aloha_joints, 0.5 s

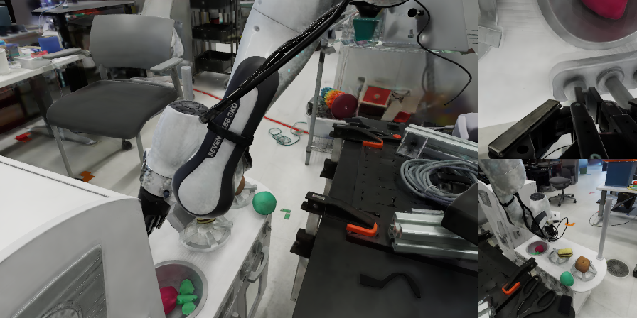R joints 1 86 12 -73 -12 180 13, 703 166 63, 34 21 -92, -2 98 21, 10. Camera 291 522 598, 36 -76 -54, -90 -43 0
[0.014, 1.496, 0.205, -1.280, -0.212, 3.134, 0.220, 0.12]

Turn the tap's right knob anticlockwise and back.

[0.015, 1.487, 0.203, -1.307, -0.208, 3.141, 0.215, 0.13]
